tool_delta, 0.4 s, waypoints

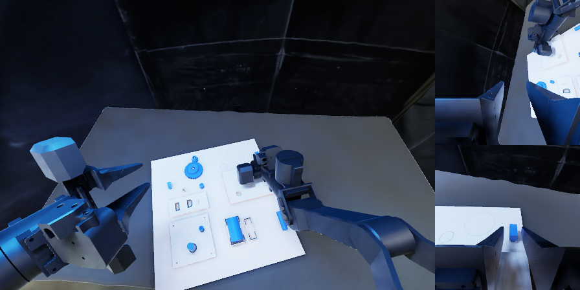R 116 518 313, -21 45 87, 97 0 24, 25. L -133 258 122, 52 39 76, 17 82 -54, 33. Camera 561, -3 82 57, 100 4 0

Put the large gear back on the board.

R562456506508484496529 L500500500500500500502
